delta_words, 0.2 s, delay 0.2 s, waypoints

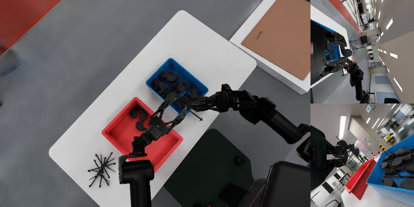R 146 870 196, -99 8 -9, 12 71 -69, 3. L 92 804 188, 69 14 71, 69 15 -70, 48. Camera 1098, -2 97 23, 100 2 0

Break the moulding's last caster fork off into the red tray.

R right 0 tipaway 0 close 3 L right 25 down 5 away 20 tipaway 0 close 1
